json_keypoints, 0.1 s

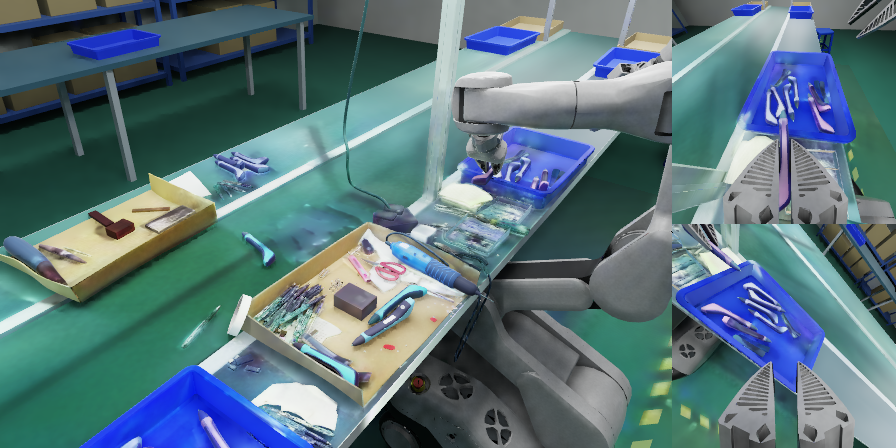R 286 -522 195, 56 -14 -82, 49 -74 46, 41. L 459 -192 108, 8 -64 -76, -99 -11 -1, 18. Camera -33 1182 792, 52 -67 -53, -79 -61 0
{"right": {"points": [218.7, -505.6, 293.2, 270.9, -499.8, 181.2, 300.7, -544.6, 209.2]}, "left": {"points": [449.0, -114.5, 199.7, 439.9, -193.7, 108.0, 477.3, -189.4, 108.3]}}

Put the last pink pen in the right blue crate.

{"right": {"points": [218.6, -505.7, 293.2, 270.6, -499.5, 181.0, 301.0, -544.9, 209.4]}, "left": {"points": [438.9, -148.7, 197.4, 437.0, -227.3, 106.2, 456.9, -225.3, 106.2]}}
